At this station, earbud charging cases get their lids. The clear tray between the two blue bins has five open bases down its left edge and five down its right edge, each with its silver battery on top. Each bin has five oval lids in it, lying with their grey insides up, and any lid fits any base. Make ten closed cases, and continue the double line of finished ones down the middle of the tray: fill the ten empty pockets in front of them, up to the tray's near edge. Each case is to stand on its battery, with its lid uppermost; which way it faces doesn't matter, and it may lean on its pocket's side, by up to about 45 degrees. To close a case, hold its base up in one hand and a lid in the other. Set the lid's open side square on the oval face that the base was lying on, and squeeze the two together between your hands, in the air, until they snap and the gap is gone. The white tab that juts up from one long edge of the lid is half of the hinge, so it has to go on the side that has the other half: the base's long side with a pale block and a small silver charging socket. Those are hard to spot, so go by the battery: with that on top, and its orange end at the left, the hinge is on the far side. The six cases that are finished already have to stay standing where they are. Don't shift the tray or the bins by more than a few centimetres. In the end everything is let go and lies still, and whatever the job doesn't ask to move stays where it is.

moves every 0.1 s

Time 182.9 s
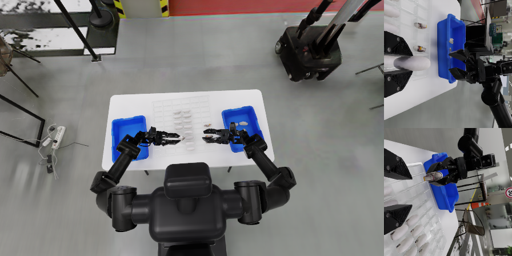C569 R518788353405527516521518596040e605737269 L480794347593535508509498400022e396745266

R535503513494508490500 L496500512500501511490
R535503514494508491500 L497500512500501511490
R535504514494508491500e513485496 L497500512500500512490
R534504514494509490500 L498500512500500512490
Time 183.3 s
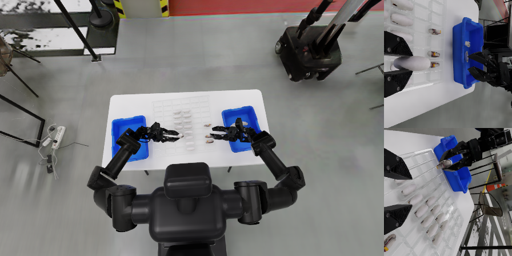C569 R532790359412541524536523591040e611730269 L478796351586551507509498400022e394742270

R534503515495509490500 L498499513501501512490
R535503514495508490500 L498500513501501512490
R535502515494508491500 L499499513500500511490
R535501515494509491500 L500500512500500511490
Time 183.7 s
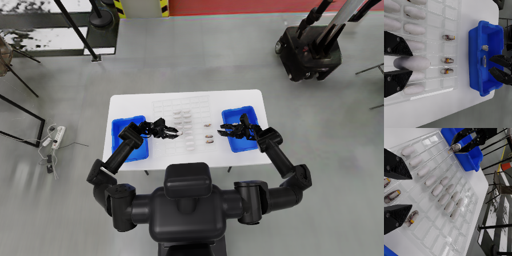C569 R545792365422554531550526583040e614724269 L476797356575566507510499401022e394739276

R536501515495509490500 L501501512500501512490
R536501514495508490500 L501502512500501512490
R536501514495508490500 L501501512500501511490
R537502513495509490500 L501503510500501511490
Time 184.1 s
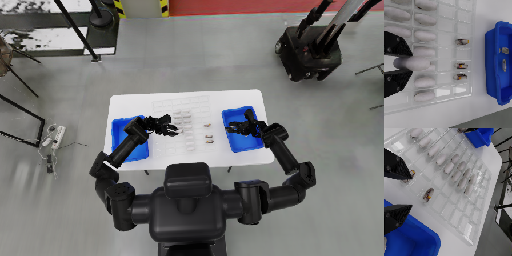C569 R559794370434567534563524574040e616720271 L475799361562578506510499401022e397736283

R538502512494509491500 L500505511500501512490
R539502510494509491500 L500506509499501512490
R540502509495509490500 L501507509499500512490
R539504505494509490500 L501508509500500512490
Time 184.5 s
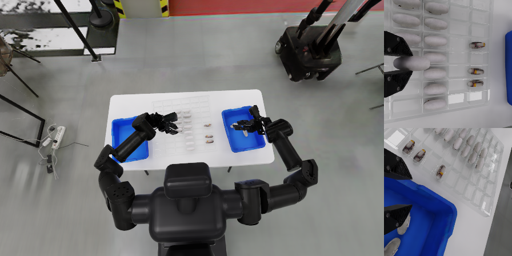C569 R573796374448577536575522563040e616717274 L474803364547588505511500401022e403734290

R539507503494509490500 L501509507500501511490
R536513503494509490500e496504506 L500509506499501511490
R532519502494509490500e493509508 L500510506499500512490
R521524503495509492500 L501510506499500512490
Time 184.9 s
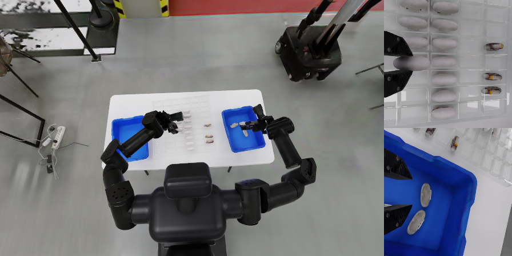C569 R587802375464587535585515550040e615719277 L473808366532595503511500401022e409732297

R518527502495508492500 L501510504499501512490
R509519500496505496500 L500505503500501508490
R506516500496505496500 L501505502500500506490e513501505
R508517501496506494500 L499507503500500508490e515501506
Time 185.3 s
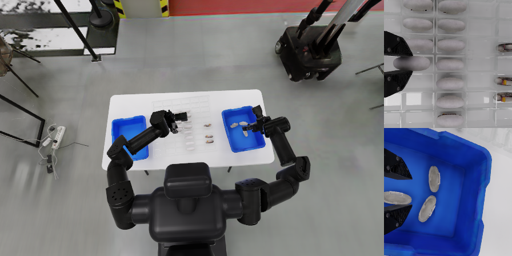C569 R592811375475591532590510541040e611722280 L472811367520598503511500401022e415731301

R504517500496505495500 L502508500499500507490
R503510500498503497500 L501503501500500504490
R502508500498503497500 L500503502500500505490
R503509500497504496500 L500505502500500506490
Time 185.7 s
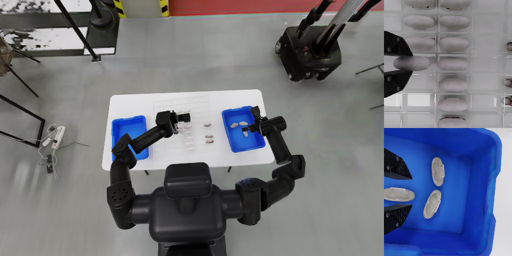C569 R594816375482594529593507536040e608725283 L472813367512599502511500401022e420731303

R501508501497504496500 L502504501500501505490
R502507500497503496500 L500503501500500505490
R501506500498502497500 L500502502500500504490
R502506500498503497500 L501504501499501505490
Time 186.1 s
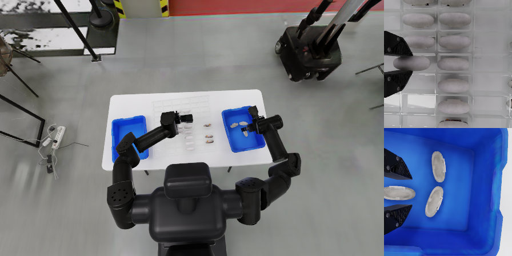C569 R594818375488596527595503531040e604727286 L472815367506600501511500401022e424731304

R502507500497504496500 L499505502499500506490
R501505501498504496500 L501505502500500506490
R500502502499502498500 L500502502501500503490
hold
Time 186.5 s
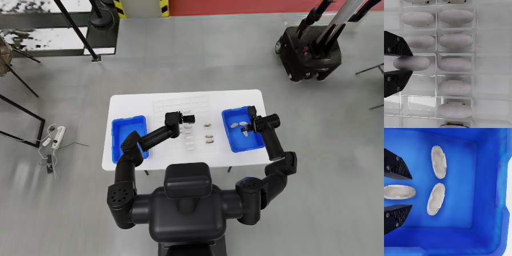C569 R595820375493597525596500527040e602729288 L472817367500600501511501401022e428730306

hold
hold
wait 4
R499505500 L500504500
R499509501 L500509500
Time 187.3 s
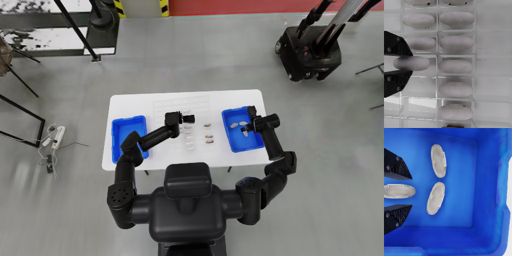C569 R595821375493597524596500527040e601729289 L472817368500600502511502401022e429730305

R499510501 L501511498
R500508501 L502510497
R500505501 L502506497
R499505501 L501506497
